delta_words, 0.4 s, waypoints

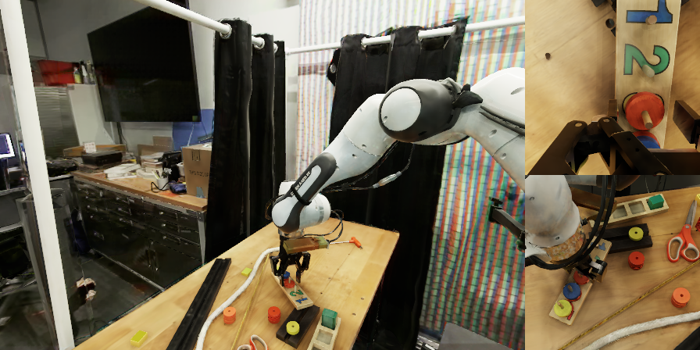R 78 559 742, -3 99 -13, -94 -7 -33, 52. Camera 597, -1 24 97, 100 3 0

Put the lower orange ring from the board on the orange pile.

R down 1 away 2 tipaway 2 ccw 1 open 1
